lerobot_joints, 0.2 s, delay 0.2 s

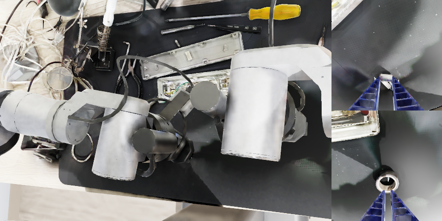R joints -59 -60 82 -127 -58 73 -2, 207 -172 51, 0 0 -100, -5 -100 0, 11. L joints -57 29 -83 -114 49 86 21, 176 34 17, 0 -1 -100, -52 -86 1, 21. Camera 179 -209 696, 10 38 -92, 3 -92 -38
{"right_j1.pos": -58.9, "right_j2.pos": -60.0, "right_j3.pos": 81.6, "right_j4.pos": -126.6, "right_j5.pos": -58.3, "right_j6.pos": 73.4, "right_j7.pos": -1.8, "right_grip.pos": 11, "left_j1.pos": -56.9, "left_j2.pos": 29.2, "left_j3.pos": -82.9, "left_j4.pos": -113.7, "left_j5.pos": 48.9, "left_j6.pos": 86.1, "left_j7.pos": 21.3, "left_grip.pos": 21}

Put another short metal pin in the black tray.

{"right_j1.pos": -58.9, "right_j2.pos": -60.0, "right_j3.pos": 81.6, "right_j4.pos": -126.6, "right_j5.pos": -58.3, "right_j6.pos": 73.4, "right_j7.pos": -1.8, "right_grip.pos": 10, "left_j1.pos": -59.3, "left_j2.pos": 30.5, "left_j3.pos": -79.9, "left_j4.pos": -119.2, "left_j5.pos": 52.7, "left_j6.pos": 90.6, "left_j7.pos": 19.0, "left_grip.pos": 14}
